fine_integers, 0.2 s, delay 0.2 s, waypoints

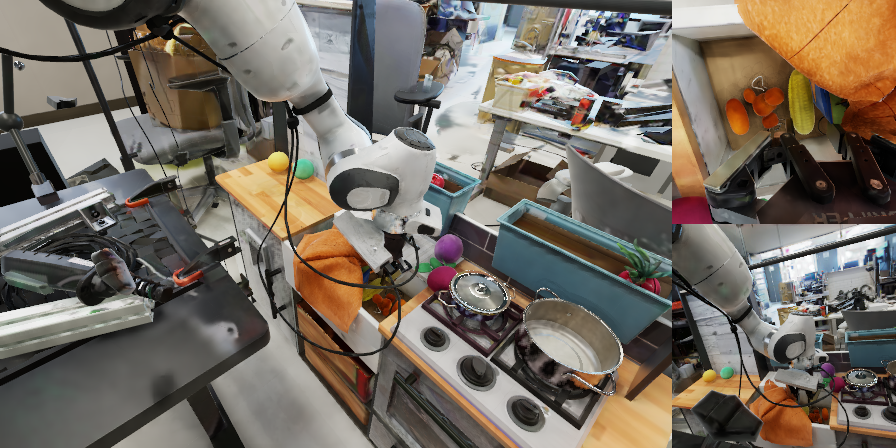R 650 -181 86, 1 14 -99, 6 99 14, 42. Camera 238 -545 633, 50 63 -60, 79 -62 1
64951,-18112,8599,1029,31236,2143,4241

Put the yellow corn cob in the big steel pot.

66089,-17911,5449,1014,31142,2162,4223
